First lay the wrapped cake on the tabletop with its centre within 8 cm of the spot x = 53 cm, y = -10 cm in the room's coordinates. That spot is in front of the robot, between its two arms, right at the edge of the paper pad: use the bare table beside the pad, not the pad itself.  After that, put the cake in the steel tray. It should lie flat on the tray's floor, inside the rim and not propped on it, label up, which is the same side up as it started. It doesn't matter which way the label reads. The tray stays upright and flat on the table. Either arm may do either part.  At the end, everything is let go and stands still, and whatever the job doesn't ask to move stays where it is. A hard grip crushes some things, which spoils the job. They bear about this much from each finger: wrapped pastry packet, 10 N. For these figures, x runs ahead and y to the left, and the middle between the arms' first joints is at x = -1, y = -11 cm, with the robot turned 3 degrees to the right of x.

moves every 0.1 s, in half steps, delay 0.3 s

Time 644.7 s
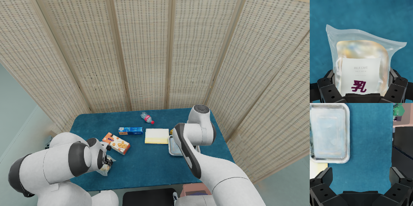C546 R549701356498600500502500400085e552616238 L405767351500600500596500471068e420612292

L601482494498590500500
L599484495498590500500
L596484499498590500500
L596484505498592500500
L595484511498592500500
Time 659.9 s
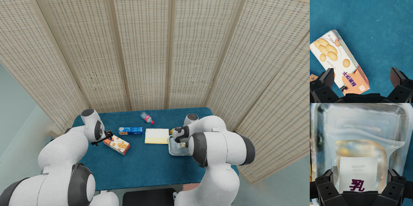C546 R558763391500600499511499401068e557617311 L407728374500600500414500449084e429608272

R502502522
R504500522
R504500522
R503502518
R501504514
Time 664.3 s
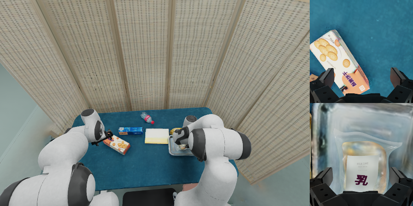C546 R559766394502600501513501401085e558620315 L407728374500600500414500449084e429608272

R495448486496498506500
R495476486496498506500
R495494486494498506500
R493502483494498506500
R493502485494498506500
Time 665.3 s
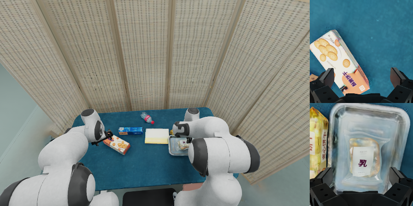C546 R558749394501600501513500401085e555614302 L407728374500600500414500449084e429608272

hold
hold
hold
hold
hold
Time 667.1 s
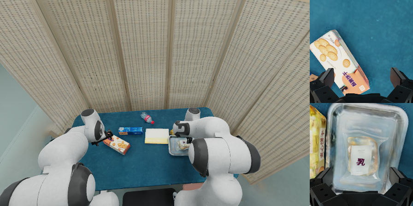C546 R558749394500600500514500401085e555613302 L407728374500600500414500449084e429608272

done
